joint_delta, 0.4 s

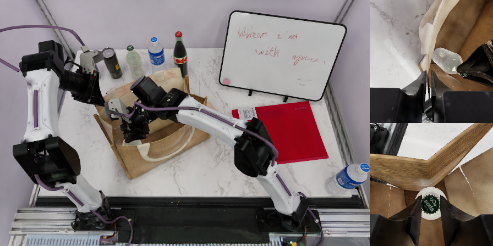R joints 56 130 123 -38 -40 -33, 235 224 175, -25 81 -54, 96 29 -2, 25. L joints 13 97 103 -82 34 33, 329 302 240, 31 -50 -81, -47 -82 33, 7. Camera -157 -1 970, 48 4 -87, 1 -100 -4

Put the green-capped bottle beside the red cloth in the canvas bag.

R502482465517496501475 L500500500500500500493
